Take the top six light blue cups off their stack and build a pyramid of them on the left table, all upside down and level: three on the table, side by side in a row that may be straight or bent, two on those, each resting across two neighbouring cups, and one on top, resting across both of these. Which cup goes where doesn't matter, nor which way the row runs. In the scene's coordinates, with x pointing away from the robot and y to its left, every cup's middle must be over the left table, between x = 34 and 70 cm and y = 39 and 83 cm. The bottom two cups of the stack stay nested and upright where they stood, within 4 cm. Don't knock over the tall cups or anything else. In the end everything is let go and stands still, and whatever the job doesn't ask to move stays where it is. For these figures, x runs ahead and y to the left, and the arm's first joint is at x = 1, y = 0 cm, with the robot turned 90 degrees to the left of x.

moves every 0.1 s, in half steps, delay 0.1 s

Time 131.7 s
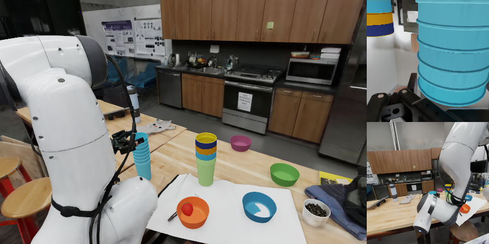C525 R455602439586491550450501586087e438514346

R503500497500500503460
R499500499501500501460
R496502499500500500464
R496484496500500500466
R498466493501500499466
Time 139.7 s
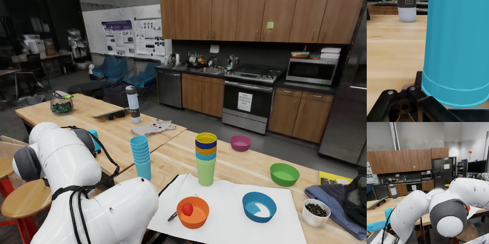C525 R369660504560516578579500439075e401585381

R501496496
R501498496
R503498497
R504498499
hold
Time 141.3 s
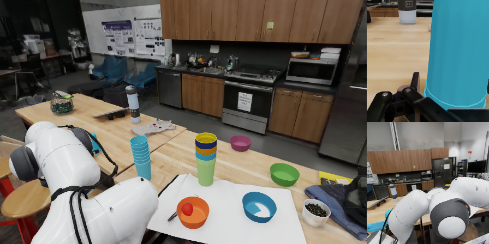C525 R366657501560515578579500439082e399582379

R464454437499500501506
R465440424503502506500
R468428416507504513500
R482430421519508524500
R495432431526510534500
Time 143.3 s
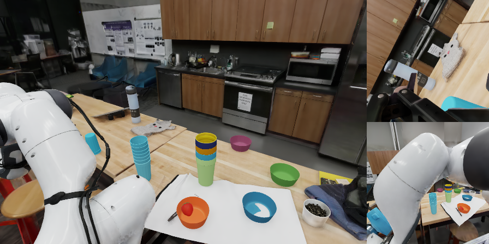C525 R371614470572507569525590465088e403544363

R540458461544506535500
R543464458544506535500
R545468457544506535500
R546474456544506535500
R546478456544504535500
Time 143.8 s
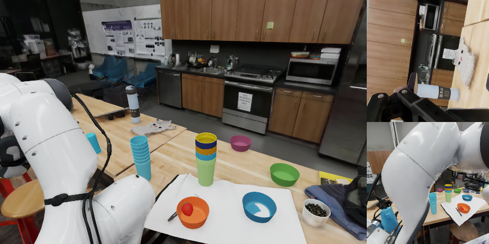C525 R380608462576504565502600491088e407537359

R547482454546504533500
R547484454546504533500
R547486454547504532500
R546486456547504532500
R545488457547502532500
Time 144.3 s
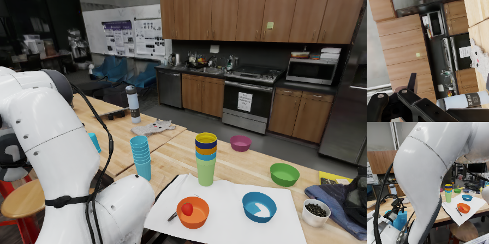C525 R391606453579501561480595525088e411530355

R545490457547502532500
R545492457547502532500
R545492457547502532500
R543492456549502530500
R542492457549500530500
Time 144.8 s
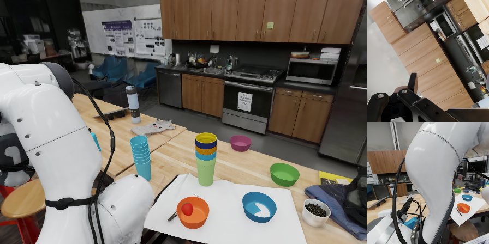C525 R401605445582498558465577553088e415526352

R542494457549500530500
R542494460549500530500
R542494460550500529500
R542494460550500529500
R542494460550500529500
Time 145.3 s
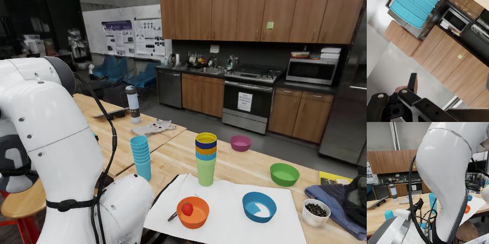C525 R412606436584495554455548575088e418523349

R540496461550498529500
R542496463550498526500
R545496465550498526500
R556498468548498525500
R559498474544498523500
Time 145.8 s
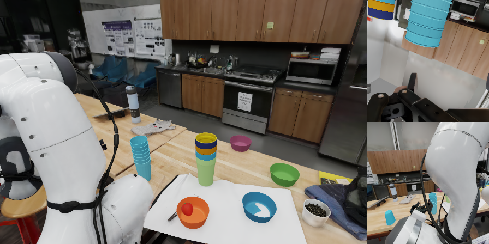C525 R422607429586492551451518585088e421521347

R548498482533498518500
R541498492520496514500
R534500502510496510500
R530502509504496507500
R524504515502494507500
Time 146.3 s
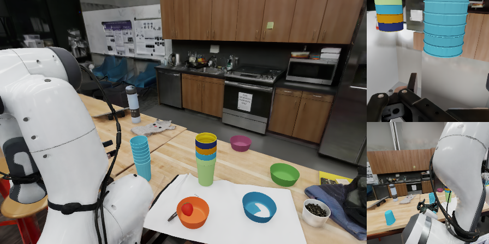C525 R432607425587489548452502588088e424519346

R519506518502494507500
R507506521500492506500
R502506527500492506500
R500506531497490506500
R502506533497492506500
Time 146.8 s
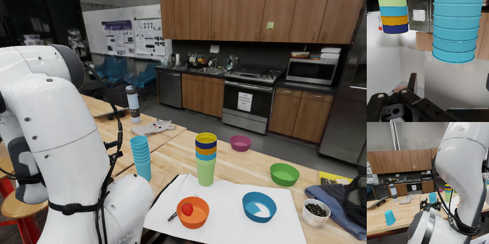C525 R437608424587489547452501588088e426518346

R505506532497492506500
R503504534499492504500
R498504531500492506500
R492502528500492506500
R488502527499492504500
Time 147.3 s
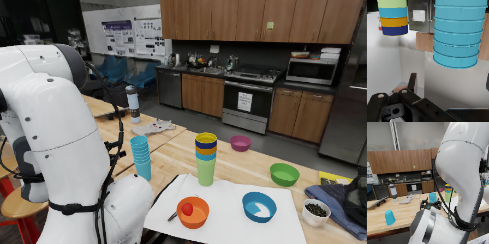C525 R439608425588489547453500588088e426518346

R486502526499490504500
R486502526499490504500
R486502526497492506500
R489502520499494504500
R493500513
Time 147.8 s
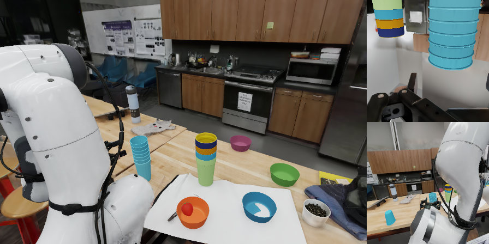C525 R439609428586491550450499587088e427517346

R493500507
R494500503
R494500500
hold
hold
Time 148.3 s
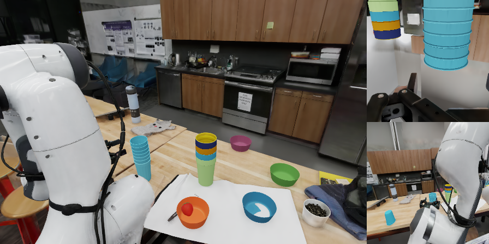C525 R438609429586491551449499586088e428517346

hold
hold
hold
R510498507
R520498514
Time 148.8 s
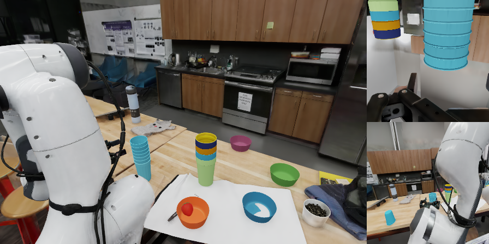C525 R438609429586491551449500586088e428517347

R541496526
R558496535
R570496537
R574494536
R565494527
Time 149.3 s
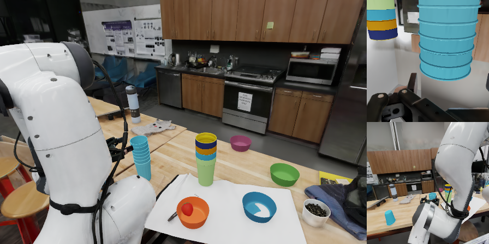C525 R448607436586490550450500587088e431517348

R554496522
R540498514
R528500508
R518500501
R513502498
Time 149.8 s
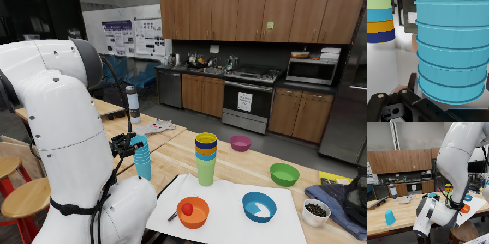C525 R454607439586490550450500587088e434516349

R508502497
R508502497
R507502498
R508502497
R506502497499498501460
R503500497499498501460
R500498497500498500460
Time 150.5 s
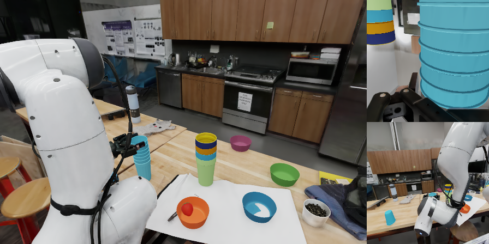C525 R455607439586491550450500586076e435515348

R497498497500500500464
R494480494500500500465
R497462492500500500465
R498424487500500500466
R503390483
